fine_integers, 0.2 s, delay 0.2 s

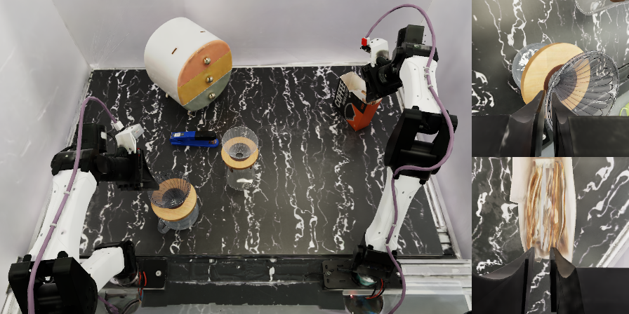R 488 -379 148, 48 23 -85, 44 -90 1, 17. L 195 229 156, 39 -54 -75, -19 -84 50, 4. Camera -210 -15 952, 52 4 -85, 1 -100 -4
48787,-37944,14802,-28354,-6585,-8199,1704,19478,22892,15599,25086,-983,5871,427

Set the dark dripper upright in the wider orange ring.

48785,-37957,14799,-28367,-6584,-8195,1596,19759,22875,15689,25078,-1057,6184,2498
